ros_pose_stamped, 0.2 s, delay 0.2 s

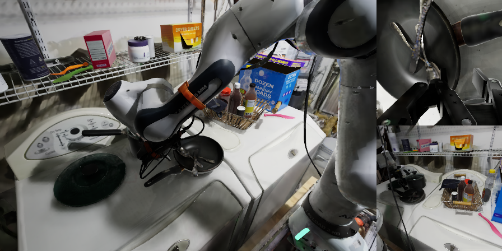R 448 258 55, -7 -48 -88, 21 85 -48, 40. Camera 13 526 557, 64 -50 -58, -60 -80 3
pose: {position: {x: 0.4484, y: 0.2575, z: 0.0545}, orientation: {x: -0.113, y: -0.962, z: 0.248, w: 0.005}}
gripper: {position: 0.0398}

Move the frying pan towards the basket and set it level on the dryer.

pose: {position: {x: 0.4431, y: 0.2875, z: 0.1181}, orientation: {x: -0.112, y: -0.963, z: 0.242, w: 0.021}}
gripper: {position: 0.0404}
